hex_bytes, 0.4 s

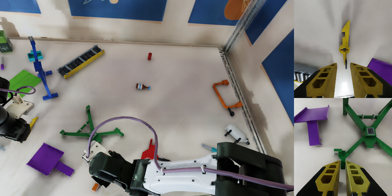R -84 683 162, -55 75 37, 56 0 83, 10. L -358 667 244, -1 100 3, 98 1 -22, 28. Camera 699, 10 84 54, 99 -12 0

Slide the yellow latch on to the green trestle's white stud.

800800800800800800FFF8088007F47FF804810B51
